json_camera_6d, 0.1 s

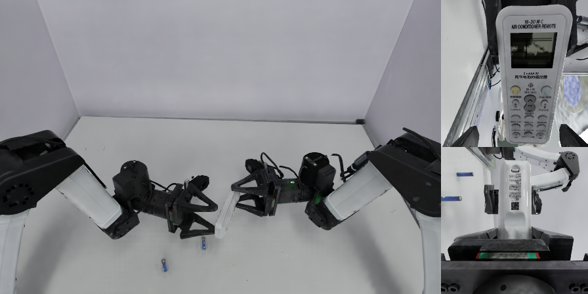R 38 110 670, -99 6 -10, 2 -77 -64, 50. L -22 155 630, 95 22 -22, 3 -77 -64, 72. Camera 671, 2 -76 -66
{"right": {"position": [0.038, 0.110, 0.670], "rotation": [0.119, 0.638, -0.761, 0.021, -0.768, -0.640], "gripper": 0.050}, "left": {"position": [-0.022, 0.155, 0.630], "rotation": [0.313, -0.602, 0.735, 0.030, -0.767, -0.641], "gripper": 0.072}}

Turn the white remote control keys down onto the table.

{"right": {"position": [0.041, 0.117, 0.673], "rotation": [0.107, 0.592, -0.799, -0.093, -0.794, -0.601], "gripper": 0.039}, "left": {"position": [-0.050, 0.147, 0.629], "rotation": [0.394, -0.649, 0.651, 0.043, -0.694, -0.719], "gripper": 0.072}}
